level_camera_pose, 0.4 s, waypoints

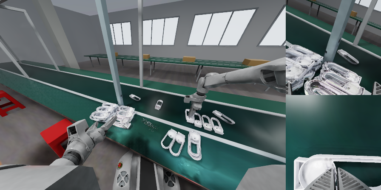R 435 568 517, -1 100 0, 30 0 96, 4. L -229 404 332, 2 35 94, 95 -30 10, 119. Base. Camera 611, 0 55 84, 100 0 0
R609642379499600500530500596004 L443601333502535594595470510119 B500500500

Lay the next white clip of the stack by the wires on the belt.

R610645379500600500531501595000 L443601333502535594595470510118
